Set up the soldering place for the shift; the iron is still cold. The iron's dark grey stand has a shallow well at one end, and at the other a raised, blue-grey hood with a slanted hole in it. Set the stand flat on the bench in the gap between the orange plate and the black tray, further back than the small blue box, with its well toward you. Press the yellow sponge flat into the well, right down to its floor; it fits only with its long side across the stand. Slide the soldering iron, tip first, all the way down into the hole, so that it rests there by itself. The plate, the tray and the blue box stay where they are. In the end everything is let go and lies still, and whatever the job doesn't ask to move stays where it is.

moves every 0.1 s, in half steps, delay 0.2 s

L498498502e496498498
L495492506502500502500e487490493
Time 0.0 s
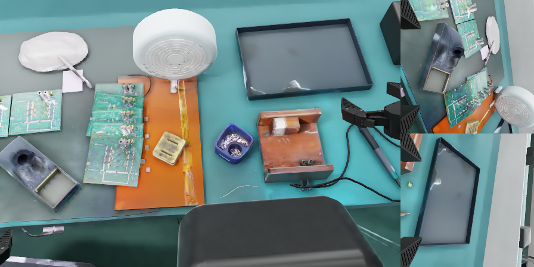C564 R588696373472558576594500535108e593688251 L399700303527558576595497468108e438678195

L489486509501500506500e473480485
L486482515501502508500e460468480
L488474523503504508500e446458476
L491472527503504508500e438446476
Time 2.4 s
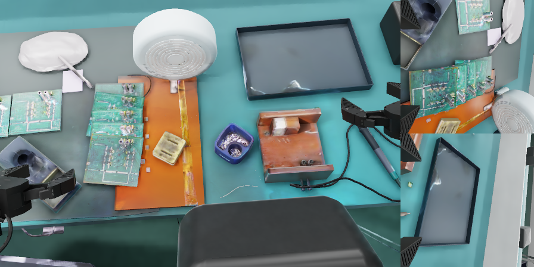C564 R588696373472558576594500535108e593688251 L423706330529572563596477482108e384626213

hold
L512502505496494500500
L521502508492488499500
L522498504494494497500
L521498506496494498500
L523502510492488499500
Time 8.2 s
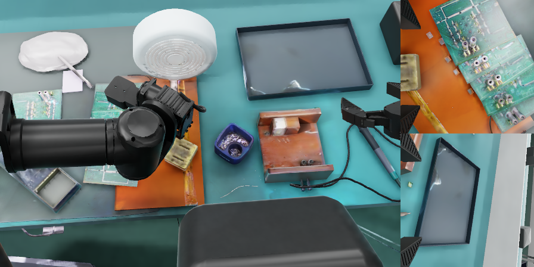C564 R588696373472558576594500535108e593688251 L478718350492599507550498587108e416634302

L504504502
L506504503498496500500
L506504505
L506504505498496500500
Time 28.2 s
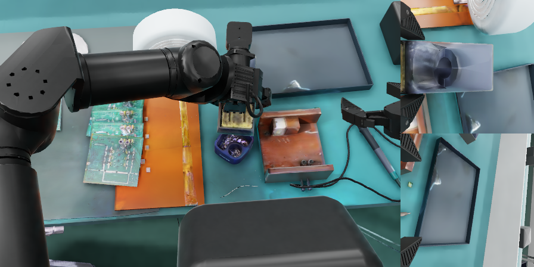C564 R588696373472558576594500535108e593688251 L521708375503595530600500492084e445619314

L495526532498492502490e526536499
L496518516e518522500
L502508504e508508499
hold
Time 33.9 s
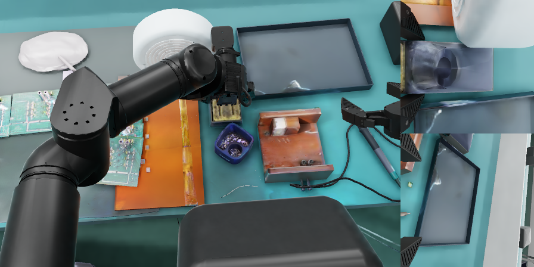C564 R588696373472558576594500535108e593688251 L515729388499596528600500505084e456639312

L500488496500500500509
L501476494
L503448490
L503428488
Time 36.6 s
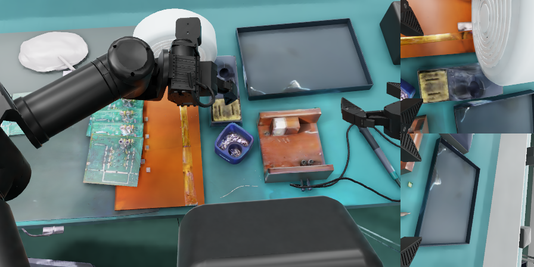C564 R588696373472558576594500535108e593688251 L498706370515596526599487492094e419639301

L399464427516516502500e401506403
L403464430517516508500e413494405
L413470431517514512500e431486412
L426474442515512514500e445484424
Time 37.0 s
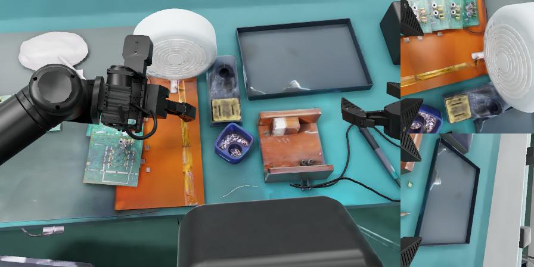C564 R588696373472558576594500535108e593688251 L476699356517593534598490480094e399641284

L447484450509510513500e464484442
L471490469505506507500e479490466
L489498487e491496485
L498502496
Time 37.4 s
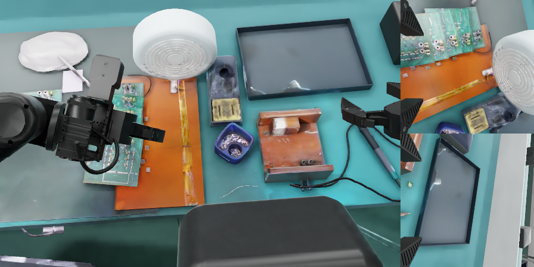C564 R588696373472558576594500535108e593688251 L464694347511591541597500474094e390638272

L500504498
L500504498
L500504498
L500504498
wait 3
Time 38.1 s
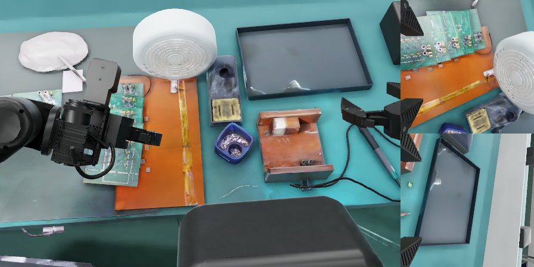C564 R588696373472558576594500535108e594688250 L463695346512591541596500473094e389638270

hold
R502504498e504498496
R504516496501496494500e516496486
R511530491499492488500e533490471
R514548483497488488500e548482459
R514558477497486486500e562472448
R521564470497486486500e570462441
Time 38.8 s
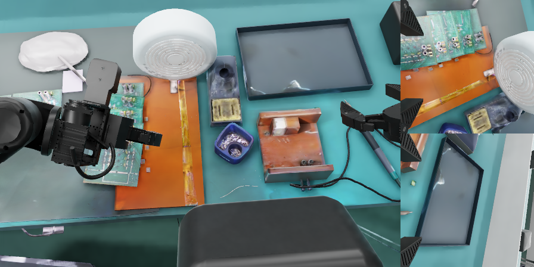C564 R588700372470559575591494541108e599686245 L463695346512591541596500473094e389638270

R518564462497486490500e577450438
R520564458499488494500e581440440
R521558454498490498500e580430444
R525550452498496502500e577422454
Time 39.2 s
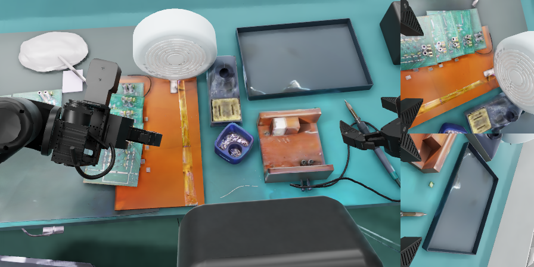C564 R590711367466560573586488550108e613677235 L463695346512591541596500473094e389638270

R529538457497500506500e574418465
R534532461497504508500e567416477
R541526468497510508500e558420488
R545522474497514508500e549428497
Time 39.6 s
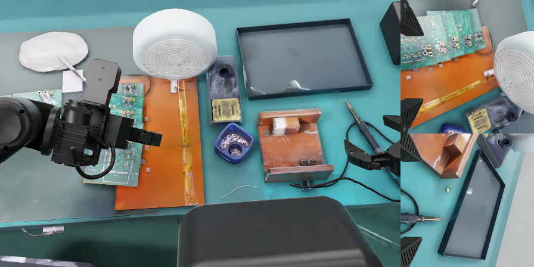C564 R594717359463557573586493550108e628662228 L463695346512591541596500473094e389638270

R544516482497514508500e540436504
R541512488497512506500e531448507
R535510492498510504500e521462508
R523508494498506502500e514478505
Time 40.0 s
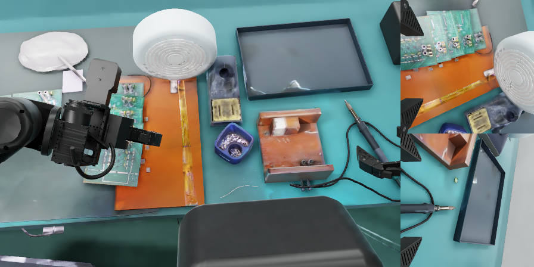C564 R602719356466555576591499541108e636650227 L463695346512591541596500473094e389638270

R510504497e506490503
R504500500
hold
hold
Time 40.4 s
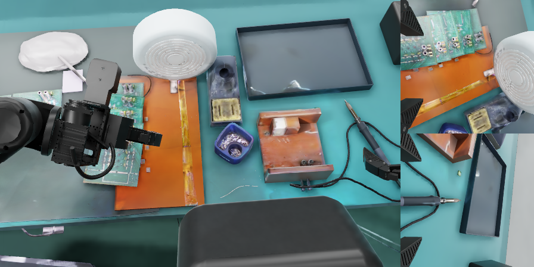C564 R605720356468556576592500539108e638646228 L463695346512591541596500473094e389638270

hold
R502504500500500500489
R502510500500500500489
R500520500500500500467
R498524502500500500471
R498526500500498500460
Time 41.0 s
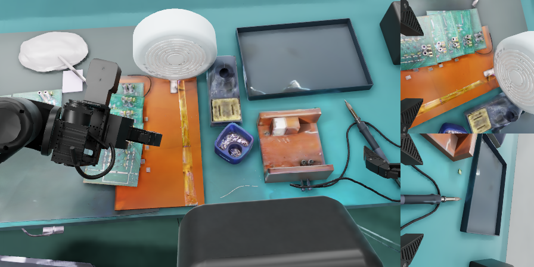C564 R606722356468556577592500538094e638646228 L463695346512591541596500473094e389638270

R498526502500498500469
R498522500498500500469
R496516500498498500481
R498510500500498500460
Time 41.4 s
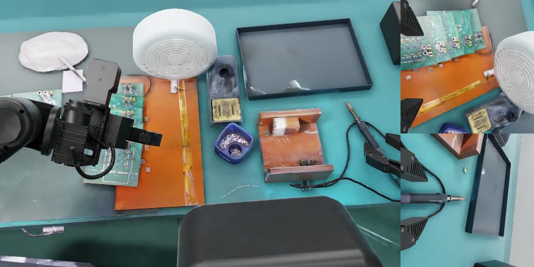C564 R606726356468556577592500539049e637648230 L463695346512591541596500473094e389638270

R498504500500500500460
R498504498500500500468
R498504496498500500483
R498504496498500502483
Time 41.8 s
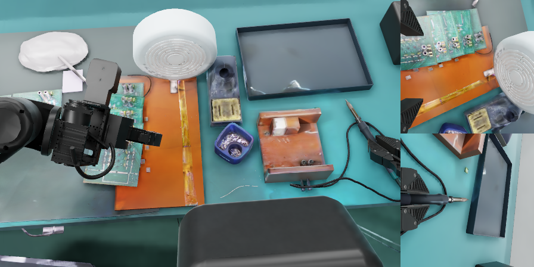C564 R605727357468555577592499539018e637649230 L463695346512591541596500473094e389638270

R498504498498500500483
R498488498
R498470498
R500436502
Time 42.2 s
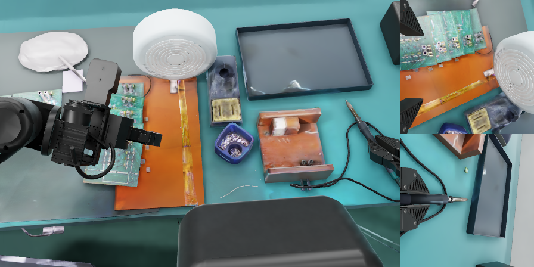C564 R605727356468557576592500539018e638648230 L463695346512591541596500473094e389638270

R500412504
R500422504
R500440504
R500470502
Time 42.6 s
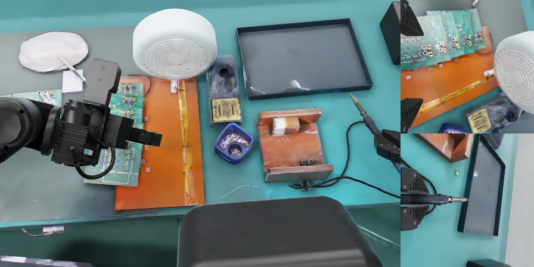C564 R605714356468557576592500539018e639643227 L463695346512591541596500473094e389638270

R498484504
R500496502
R500494502
R500494502
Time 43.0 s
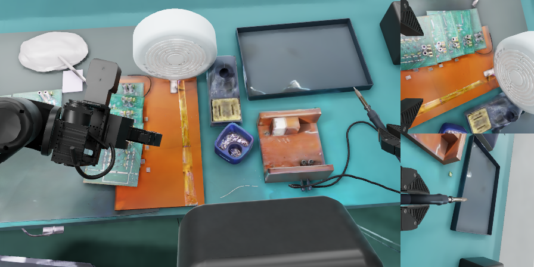C564 R606711356468557576592500539018e639641226 L463695346512591541596500473094e389638270

R500494502
R498496502
R498496502
hold
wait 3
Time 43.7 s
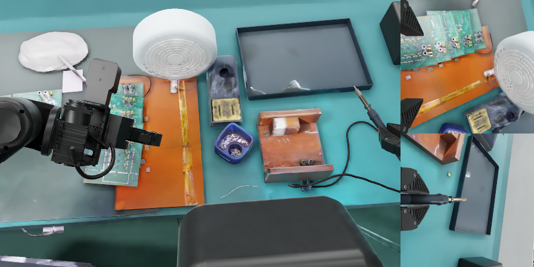C564 R605710356468556576592500539018e639642226 L463695346512591541596500473094e389638270

R500500502502502502490e498504500
R497498508502504504490e498508502
R497500514501508508490e495516506
R494498523503514512490e493524509
R489498531502518516490e491532513
R482496538502520520490e488538519
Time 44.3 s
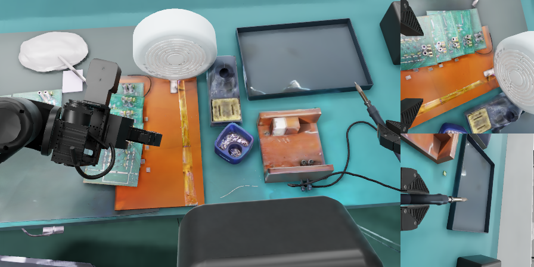C564 R605709359470553579594504533018e638645227 L463695346512591541596500473094e389638270

R477496544502522524490e486544523
R469496547501522526490e483548528
R461498550499522528490e480550536
R448496553497522532490e477552544
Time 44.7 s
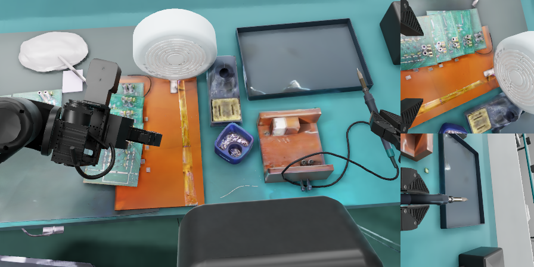C564 R600709367474548584596520518018e636652232 L463695346512591541596500473094e389638270

R436496554495522532490e474552554
R422496554491518531490e472550561
R404494550487514533490e469546571
R392490549485510531490e466542579
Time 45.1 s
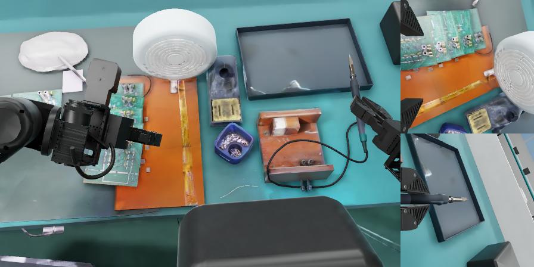C564 R589709377478548585591541501018e631662242 L463695346512591541596500473094e389638270

R377486544483504528490e465534585
R368480535479500526490e463526591
R361474526478496520490e462518597
R358470516478492514490e460508600
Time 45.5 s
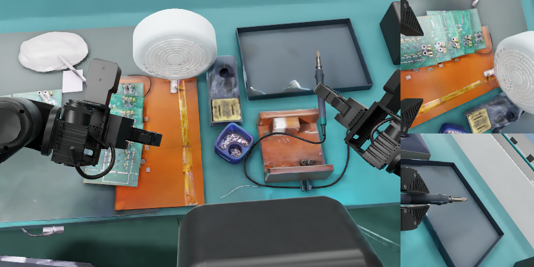C564 R566708384472555578580559488018e624669258 L463695346512591541596500473094e389638270

R357466503477488510490e460496600
R364462492476484504490e462486601
R375458483478480498490e462476599
R388458474481480492490e462466593
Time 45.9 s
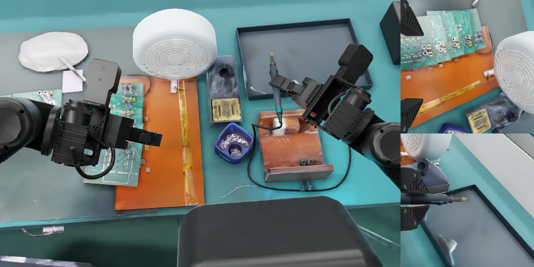C564 R538703384463567564577561481018e616669277 L463695346512591541596500473094e389638270

R405462466481480486490e465458589
R423464462482478482490e465452583
R444464462484480478490e468448575
R460466462487482474490e469444567
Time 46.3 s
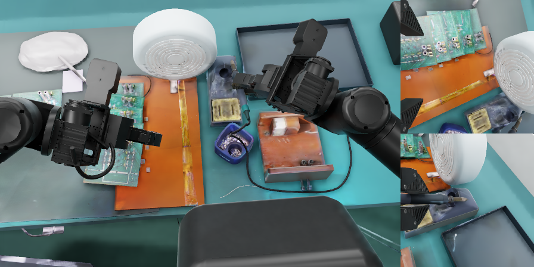C564 R519696376461579547584551484018e609662295 L463695346512591541596500473094e389638270

R475470465491484473490e472444559
R489472473493486473490e477444550
R498476476493490473490e480446542
R506478481494492475490e482450536
